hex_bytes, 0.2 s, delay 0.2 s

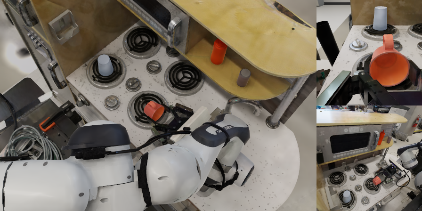R -6 1107 497, -71 24 66, 68 0 74, 59. Camera 1155, 0 90 43, 100 0 0

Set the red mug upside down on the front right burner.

7FF804801800800800CA6
